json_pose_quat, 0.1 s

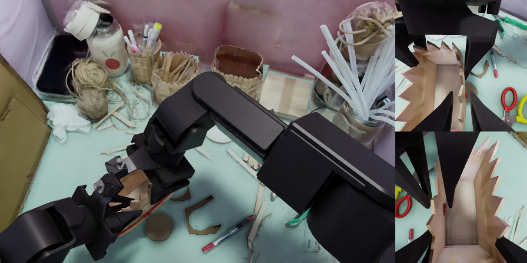R 370 91 116, -32 34 -88, 72 69 0, 58. L 321 105 127, 57 -56 -60, -70 -71 0, 22. Camera 105 -44 812, 49 8 -87, 17 -99 0
{"right": {"position": [0.370, 0.091, 0.116], "rotation": [0.223, -0.379, -0.893, -0.096], "gripper": 0.058}, "left": {"position": [0.321, 0.105, 0.127], "rotation": [0.170, 0.829, -0.340, 0.411], "gripper": 0.022}}

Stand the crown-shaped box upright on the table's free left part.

{"right": {"position": [0.369, 0.093, 0.116], "rotation": [0.225, -0.379, -0.892, -0.097], "gripper": 0.053}, "left": {"rotation": [0.171, 0.828, -0.341, 0.411], "gripper": 0.024}}
